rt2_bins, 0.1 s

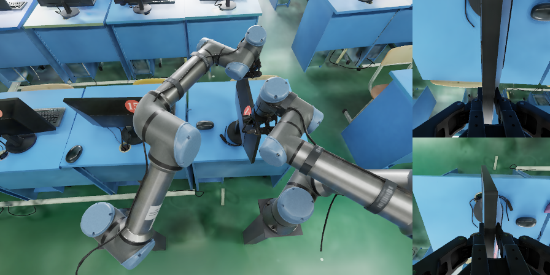R 338 -265 335, 26 -5 -96, 0 100 -5, 19. L 648 -264 332, 37 -5 -93, 0 100 -5, 19. Camera -163 -34 1091, 51 -2 -86, -6 -100 -2

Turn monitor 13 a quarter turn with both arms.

0 129 128 127 128 128 128 255 128 128 128 128 128 128 254
